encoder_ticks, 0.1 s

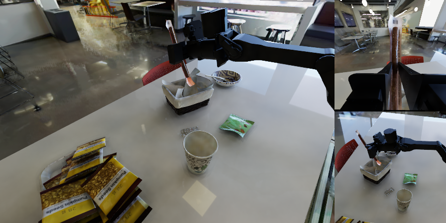R joints 9 129 130 -14 18 7, 659 48 234, 96 -16 -22, -17 -98 -5, 11. Camera 261 510 447, 55 -52 -65, -72 -69 -6
2147,3521,3524,1893,2248,2125,11

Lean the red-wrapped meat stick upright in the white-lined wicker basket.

2147,3531,3526,1884,2253,2132,0
